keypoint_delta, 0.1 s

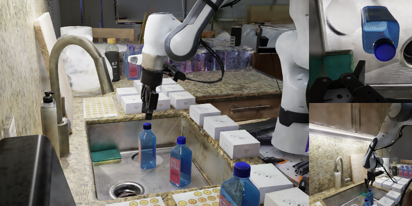R -27 409 1083, -14 99 -4, 23 -1 -97, 57. Camera 459, 0 32 95, 100 0 0

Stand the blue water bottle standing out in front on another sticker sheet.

R503532500501500506503501497
